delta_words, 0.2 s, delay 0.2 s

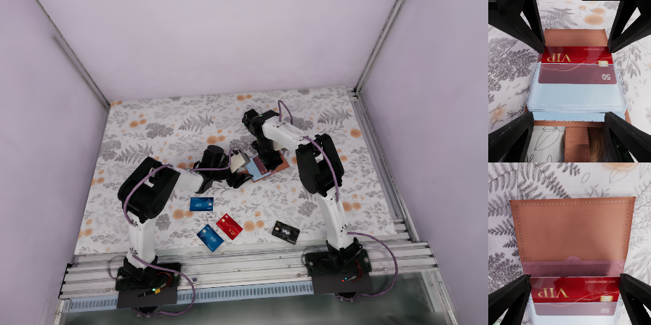R 73 882 513, 13 99 4, 44 -2 -90, 84. L -12 896 481, 75 54 38, 46 -1 -89, 70. Camera 912, -2 87 50, 100 2 0

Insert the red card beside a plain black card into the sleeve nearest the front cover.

R left 15 down 1 near 6 tipnear 2 tipleft 4 close 14 L left 1 down 4 near 4 tipnear 1 tipleft 1 close 1
